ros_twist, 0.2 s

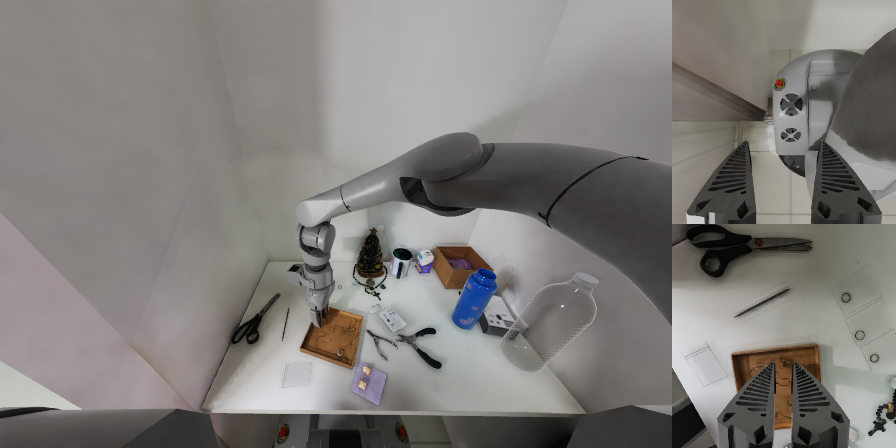R 285 73 35, 0 -1 -100, 91 -41 0, 29. L -53 224 -292, 18 0 -98, 0 -100 0, 119. Base. Camera -114 23 631, 87 0 -50, 0 -100 0

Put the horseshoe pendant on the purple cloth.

right_twist: {linear: {x: 0.000, y: -0.001, z: -0.046}, angular: {x: 0.00, y: 0.00, z: 0.00}}
right_gripper: {position: 0.030}
left_twist: {linear: {x: 0.000, y: 0.000, z: 0.000}, angular: {x: 0.00, y: 0.00, z: 0.00}}
left_gripper: {position: 0.119}
cmd_vel: {linear: {x: 0.000, y: 0.000}, angular: {z: 0.00}}
